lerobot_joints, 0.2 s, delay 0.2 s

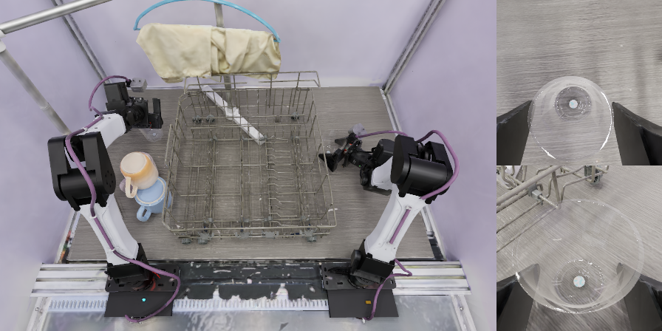R joints -18 120 39 62 -59 -17, 424 -291 35, 72 67 -17, 68 -73 0, 88. L joints 8 116 81 -7 11 9, 524 359 84, 75 -7 -66, -9 -100 0, 88. Camera -112 -6 856, 50 1 -87, -1 -100 -1
{"right_j1.pos": -17.9, "right_j2.pos": 120.2, "right_j3.pos": 39.1, "right_j4.pos": 61.7, "right_j5.pos": -59.4, "right_j6.pos": -16.8, "right_grip.pos": 99, "left_j1.pos": 8.2, "left_j2.pos": 115.8, "left_j3.pos": 80.6, "left_j4.pos": -6.9, "left_j5.pos": 11.0, "left_j6.pos": 8.8, "left_grip.pos": 99}

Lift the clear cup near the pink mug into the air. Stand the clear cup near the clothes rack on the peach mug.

{"right_j1.pos": -17.9, "right_j2.pos": 120.2, "right_j3.pos": 39.1, "right_j4.pos": 61.8, "right_j5.pos": -59.3, "right_j6.pos": -16.8, "right_grip.pos": 54, "left_j1.pos": 8.2, "left_j2.pos": 115.8, "left_j3.pos": 80.6, "left_j4.pos": -6.9, "left_j5.pos": 11.0, "left_j6.pos": 8.8, "left_grip.pos": 54}
